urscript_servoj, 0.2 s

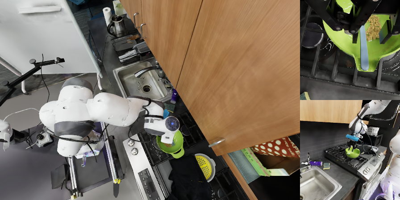R joints -25 10 8 -136 14 147 49, 495 -126 343, 6 15 -99, -98 -20 -10, 42. Camera 293 -342 1357, 17 42 -89, 93 -37 0
servoj([-0.4405, 0.1796, 0.1416, -2.3772, 0.2376, 2.5622, 0.8494])
rq_move(136)

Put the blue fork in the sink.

servoj([-0.4398, 0.2488, 0.1479, -2.3569, 0.2451, 2.6056, 0.8463])
rq_move(135)
